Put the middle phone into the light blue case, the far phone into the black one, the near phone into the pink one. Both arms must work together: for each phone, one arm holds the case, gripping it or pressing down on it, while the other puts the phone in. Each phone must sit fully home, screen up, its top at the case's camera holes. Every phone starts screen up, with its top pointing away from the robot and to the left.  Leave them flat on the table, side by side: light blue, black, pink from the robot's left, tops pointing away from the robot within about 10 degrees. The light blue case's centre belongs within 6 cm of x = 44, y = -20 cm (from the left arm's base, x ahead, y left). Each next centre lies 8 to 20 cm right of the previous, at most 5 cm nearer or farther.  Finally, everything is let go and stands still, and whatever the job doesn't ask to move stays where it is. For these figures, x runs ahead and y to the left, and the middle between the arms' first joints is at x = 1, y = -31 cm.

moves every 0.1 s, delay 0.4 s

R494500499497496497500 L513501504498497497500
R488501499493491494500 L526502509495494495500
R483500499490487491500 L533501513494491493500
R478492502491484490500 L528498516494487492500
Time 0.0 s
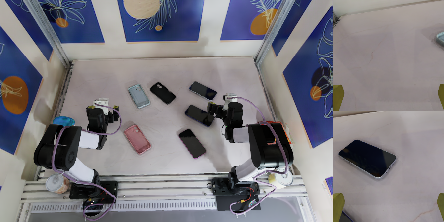C560 R565722392494545589599512500093 L418720388488538592599515506093

R474487504492481490500 L519502512494485493500
R471490501491480489500 L515506508492484494500
R471494499489479489500 L515508507492485494500
R471495497488479489500 L515506508493485494500
R471494497487478489500 L516504508493486495500
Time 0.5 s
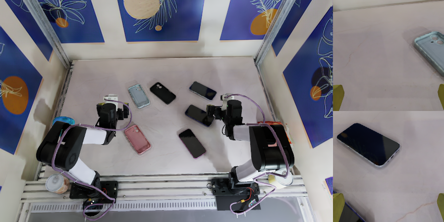C560 R562724391490557582600504509093 L433719393490543590599508507093

R471495496487478488500 L516504508493486495500
R470498494486478488500 L516504507493486496500
R470503492484478488500 L516504507494486496500
R471507490482477487500 L515505505493487496500
R472506490482477487500 L515505505493487497500
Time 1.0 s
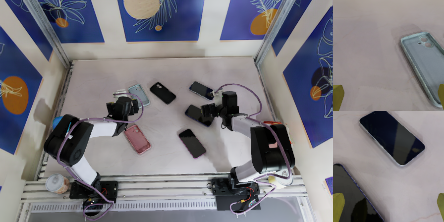C560 R554722391482569570595494530093 L443721396485552584599501517093

R472505489482477487500 L515504505493487497500
R472504488482477487500 L516504505494488497500
R473504487482477487500 L516506504493488498500
R475505486481478487500 L515508504493488498500
R478506485482479487500 L513511503493488499500
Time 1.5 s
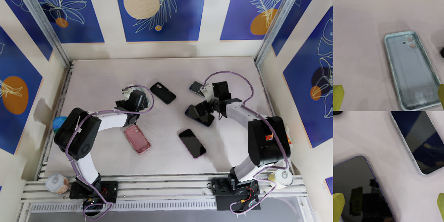C560 R545722391479583552583487554093 L453721400481559579596495527093

R481507484482481487500 L510514501493489500500
R488506484486485490500 L503513499494491502500
R493509486487489491500 L497513498495493504500
R496511487489491492500 L494512497496494505500
R496510491491493493500 L494510499498495505500
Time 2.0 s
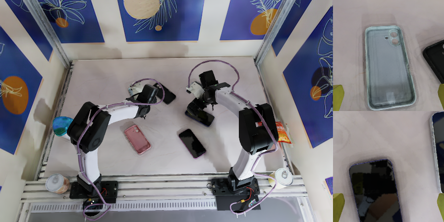C560 R535723391480593532566489575093 L463723403480566572593490535093

R497510492492494494500 L495507500499496505500
R498508493494496496500 L495503501500496505500
R499508495495497496500 L495501501500496505500
R498509495495497497500 L496501501500497505500
R498510495495497497500 L496501501500497505500
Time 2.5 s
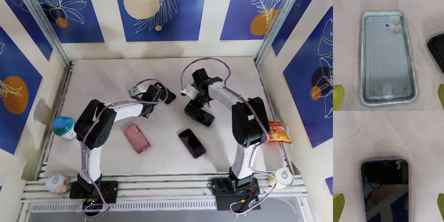C560 R532726389484597520558492581093 L464729402477570568592493539093

R498507496495497497500 L496500501500497505500
R498504496496497497500 L496500501500497504500
R498501497497497498500 L496499501500497504500
R498500497498497498500 L496499501501497504500
R497500497498497498500 L496499501501497504500
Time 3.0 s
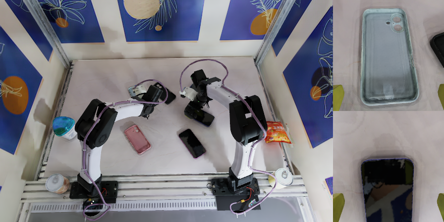C560 R533729388486597517557494582093 L464729402477570568592493539093

R497500497497498498500 L496500500500498503500
R498500497498498498500 L497500500
R499501497
R501501496
R501501498
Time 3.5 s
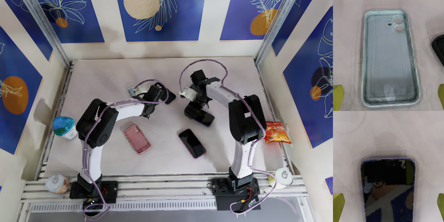C560 R532729388486598516556494582093 L463729403473569567591496541093

hold
hold
hold
R500507501499500500500 L501506502500499499500
R500513502498500499500 L502511503
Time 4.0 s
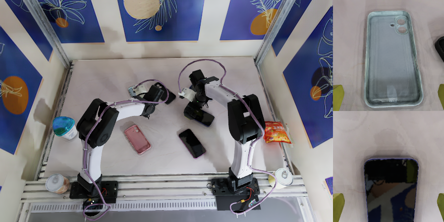C560 R532729388488598515555495583093 L463729403472569567591497541093

R500513502 L502511503
R499512504 L503510503501499498500
R499509507501501500500 L504507504502499496500
R499506507 L504504505503499496500
R499508506 L504505505503499497500
R498507507502501500500 L504507505502500497500
R498506507 L504506505502500497500
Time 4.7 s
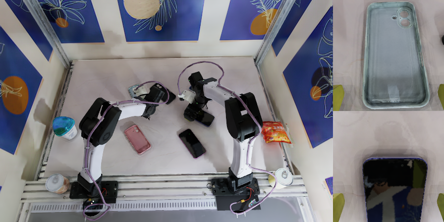C560 R533734386490599510555497583093 L462733402471570565590498543093

R498507507501500501500 L504505505502500498500
R498507507500500502500 L505505505503500497500
R497504508 L506503504501499499500
R497501508 L507501502500497501500
R497499507502501503500 L506499502
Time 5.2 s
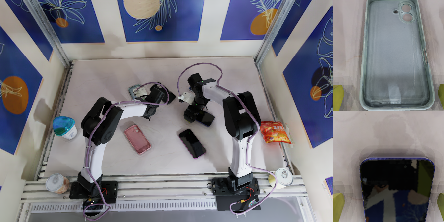C560 R533737386491599508555498584093 L462736402470570564590499543093

R498499506502501502500 L502501498
R498499506502501502500 L498503495
R498499506 L497504495
R498499506 L498503496
R498499505 L498503497
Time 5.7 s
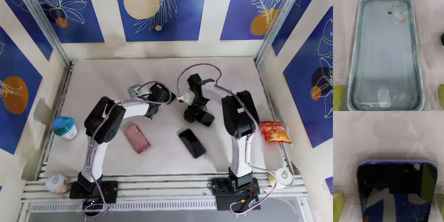C560 R533738386492599507555499584093 L465736404469570565589498545093

R498500503 L499503497
L499503498
L500502498
L499502499
L499501499
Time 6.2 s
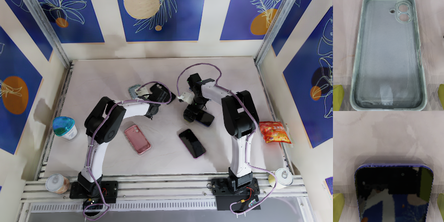C560 R532738388491599509555498584093 L464736403468570564589499546093

hold
hold
R500500499499500500462 L499501499499501500467
R501500499499500500462 L499501499499501500467
R501500499499500500480 L499501499499501500482
R501500498499500500485 L500501499499500500486
